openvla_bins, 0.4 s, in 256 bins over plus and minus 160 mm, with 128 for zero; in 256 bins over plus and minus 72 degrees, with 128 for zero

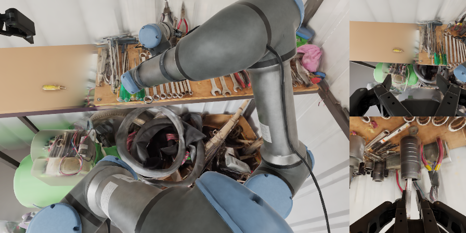R -15 -400 963, 23 -43 87, -95 -31 9, 21. L -370 -168 468, -15 5 99, 98 -14 16, 88. Camera 757, 7 -53 -85

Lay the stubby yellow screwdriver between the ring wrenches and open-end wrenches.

162 163 67 129 127 125 60 97 114 199 127 116 101 229
